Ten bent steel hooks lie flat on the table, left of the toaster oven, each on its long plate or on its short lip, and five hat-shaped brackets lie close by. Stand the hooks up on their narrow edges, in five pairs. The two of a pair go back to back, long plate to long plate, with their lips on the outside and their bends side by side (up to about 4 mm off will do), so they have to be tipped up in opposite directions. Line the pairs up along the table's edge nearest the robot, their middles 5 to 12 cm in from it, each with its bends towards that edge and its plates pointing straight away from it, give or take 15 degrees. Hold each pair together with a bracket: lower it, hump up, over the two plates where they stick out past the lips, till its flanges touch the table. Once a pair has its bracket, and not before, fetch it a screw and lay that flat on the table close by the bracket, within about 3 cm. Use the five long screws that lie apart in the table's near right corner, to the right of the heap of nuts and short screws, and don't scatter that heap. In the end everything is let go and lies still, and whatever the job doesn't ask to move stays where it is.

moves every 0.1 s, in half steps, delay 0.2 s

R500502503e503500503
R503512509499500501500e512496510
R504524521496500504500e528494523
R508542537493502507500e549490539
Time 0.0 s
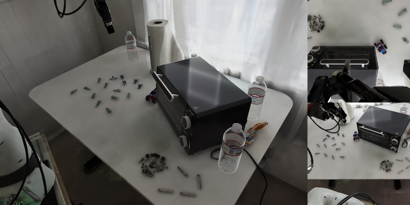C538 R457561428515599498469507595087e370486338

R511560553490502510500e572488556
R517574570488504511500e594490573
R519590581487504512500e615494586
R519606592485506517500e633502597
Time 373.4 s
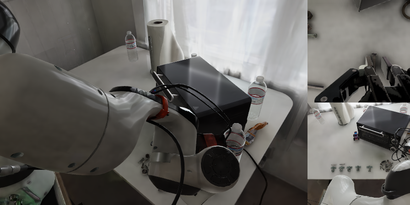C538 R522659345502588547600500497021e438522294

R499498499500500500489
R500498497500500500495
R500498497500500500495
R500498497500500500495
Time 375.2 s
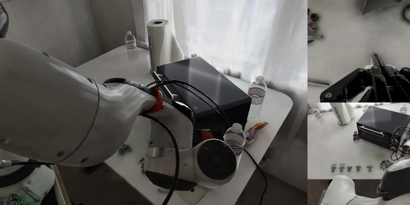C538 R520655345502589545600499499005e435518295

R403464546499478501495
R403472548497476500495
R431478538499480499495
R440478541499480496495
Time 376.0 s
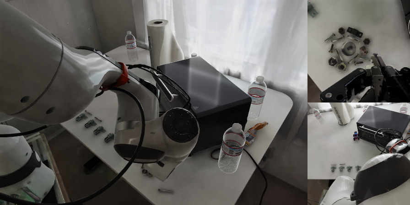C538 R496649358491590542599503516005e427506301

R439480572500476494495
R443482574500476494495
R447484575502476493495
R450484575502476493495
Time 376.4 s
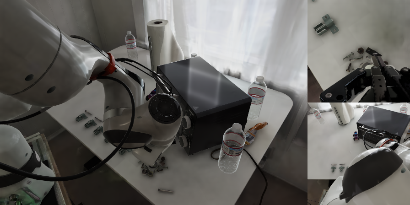C538 R485648368486590541596503527005e425503305

R470486556502482493495
R472488560502480493495
R471490566500480494495
R464490578502478493495
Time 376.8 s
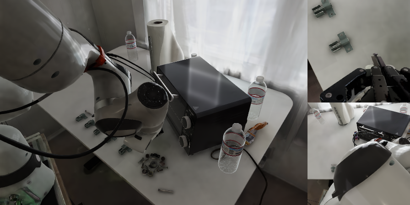C538 R475647377482590539593503536005e425501308

R477490563502482493495
R474490566502482493495
R471492569500482494495
R463492580502480496495
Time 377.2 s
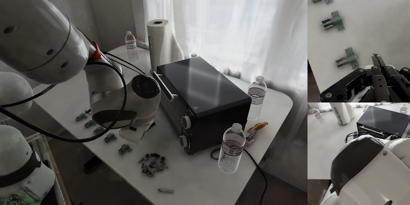C538 R468647386478590538589503545005e427501311

R476490564502486496495
R471492569502486496495
R468494571503484494495
R458496581503482494495
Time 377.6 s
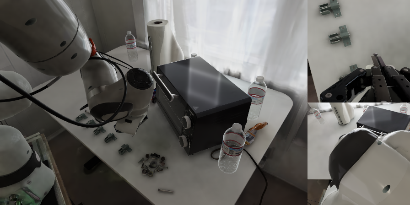C538 R461648394475590536585503553005e430501315

R473494567502486496495
R469496569503486497495
R467500570503484497495
R460502577506482497495
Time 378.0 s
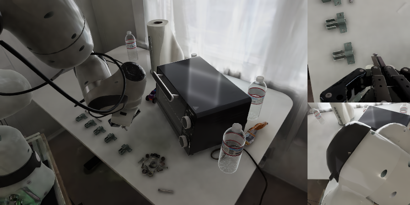C538 R454648403472590534580503560005e433501320

R471500566506486497495
R463504568507486499495
R460508568507486499495
R456512570508486500495
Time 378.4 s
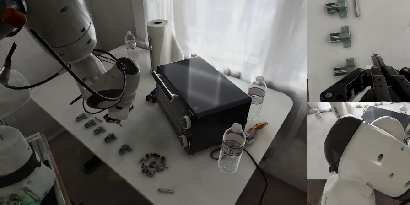C538 R447649410469590531575503566005e435501326

R459512567508488500495
R465514559508490500495
R473516547508492500495
R481516541507494502495
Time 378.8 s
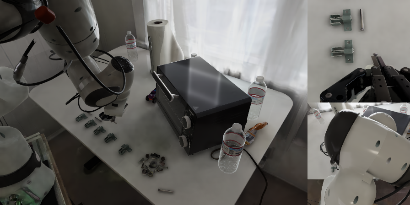C538 R440651416467590529570502571005e439503332

R485514536507496502495
R491510531507496502495
R496508528507498502495
R498508524507498502495
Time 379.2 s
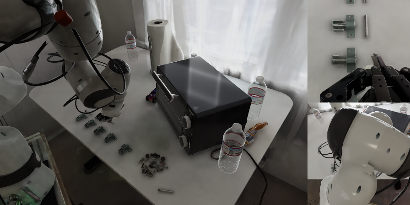C538 R436654418466590528568502574005e442504335

R498508521507500499495
R497510520507500499495
R494508520507498499495
R494504520506498500495
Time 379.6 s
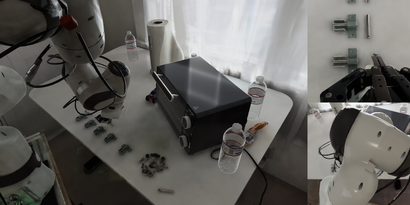C538 R435656417466589529568502574005e443506336

R497500523506498500495
R501498524506498500495
R501498524506498500495
R501498524506498500495
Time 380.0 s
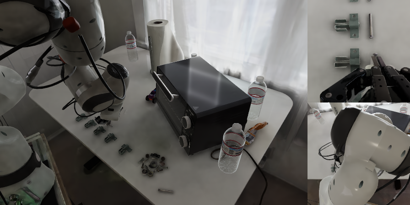C538 R434657417466589529568502574005e444506336

R502498523506498500495
R504498518
R504500513
R504500507
hold
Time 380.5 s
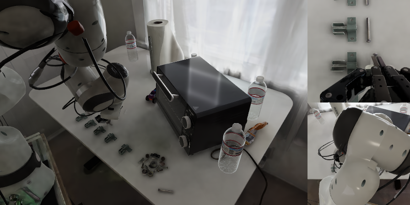C538 R434657419465589530567501574005e445507336

hold
hold
hold
hold
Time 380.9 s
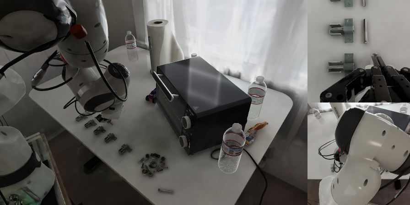C538 R434657420465588531567500574005e446508336

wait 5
R496502493
R492504488
R490506487
R488506484
R485508484
R488506487
R490504490
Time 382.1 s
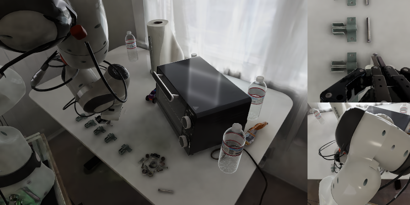C538 R433658419465588531567501574005e446508336

R494500494
R496500496
R497498497
hold
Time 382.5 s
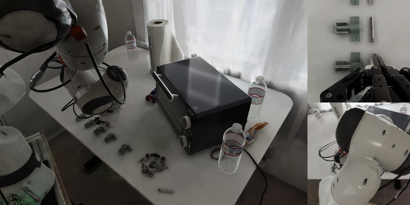C538 R432658418465588531567501574005e446508336

hold
hold
hold
hold
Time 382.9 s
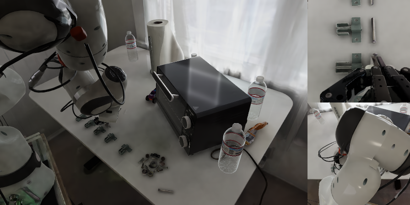C538 R432658418465588531567501574005e446508336

hold
hold
hold
hold
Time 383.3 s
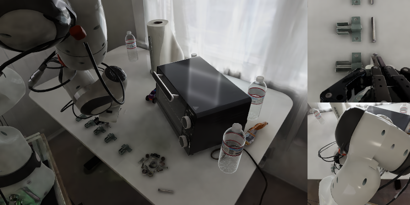C538 R432658418465589531567500574005e446508336

hold
hold
R500500500501500501514
R500500500501500501508
R500500500501500501508
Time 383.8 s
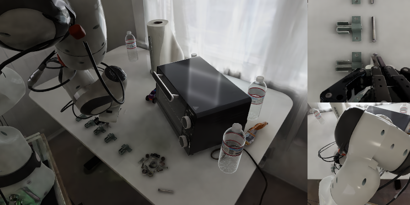C538 R432658417466589531567500574005e445508336

hold
R497500503
R496500504
R496500504
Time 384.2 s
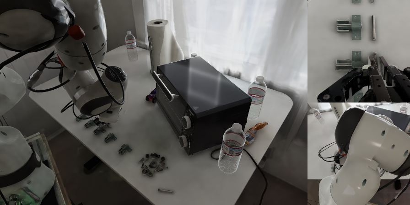C538 R432658417466589531567500574013e445508336

R497500503
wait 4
R500498503
R503494503
R504486504
R506480503
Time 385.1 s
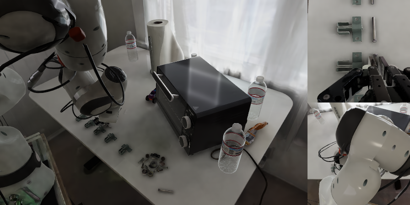C538 R432658417465588532567500574013e445508335

R513468496497504500500
R520460486494506500500
R538460461490514498500
R551466435484520498500
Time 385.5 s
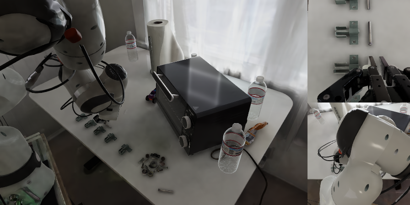C538 R432655419465587533567499574013e444507332

R553476425482522495500
R554484415480526497500
R555490412480528497500
R555492409479530498500
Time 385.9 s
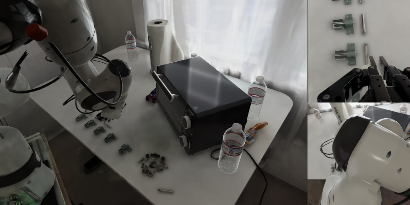C538 R440649413467588534573500569013e438503325

R540496432482522498500
R541498430482524498500
R544498430482526498500
R553496419480530497500
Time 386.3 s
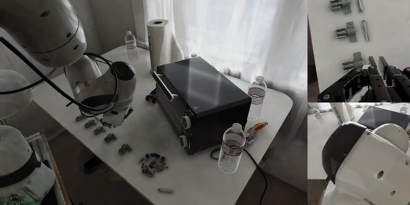C538 R448647402472590534581503559013e430499320

R541498436482522498500
R543498432483524500500
R547498430483526500500e466480508
R557496421483530500500
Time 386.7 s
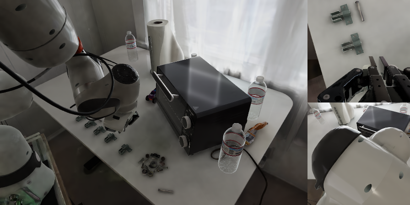C538 R454647393476592533586504550013e425497318

R545496437486524500500
R550496436486524500500
R555496434484526498500
R566496424484528498500
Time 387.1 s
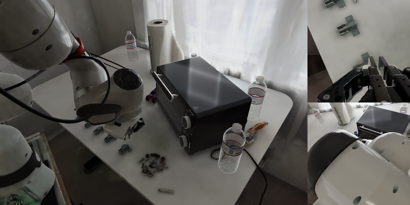C538 R460647384480593532592506539013e421495316

R552496439484522498500
R554498435486524500500
R558500431486526500500
R567500420486530500500
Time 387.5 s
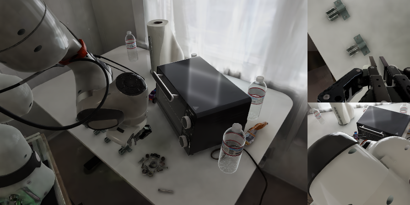C538 R467646375485594531595506529013e419494316

R553500436489524500500
R554498435489526500500
R557498432490528501500
R566500421489532500500
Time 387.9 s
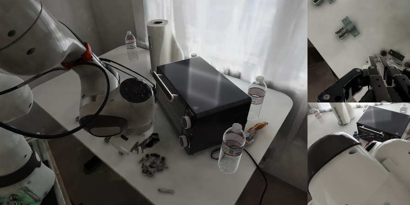C538 R474647365489595529598506517013e418494315

R554498438492526500500
R555500439492526500500
R560500441492528500500
R568502432492530500500
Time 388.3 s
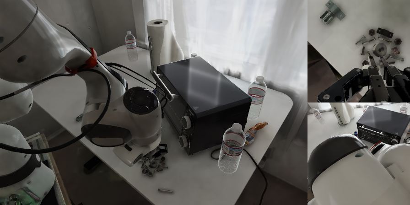C538 R481647355494596529600505505013e418495314

R555500450492524500500
R558500451494524500500
R561502448494528500500
R570506437494532500500
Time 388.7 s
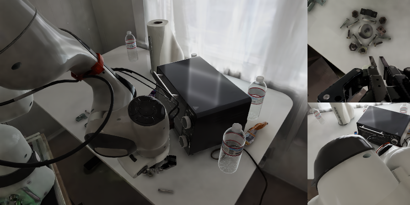C538 R488647346498596527600504494013e419496313

R558506453497524500500
R559508452497524500500
R562510449499526499500
R571510438497530497500
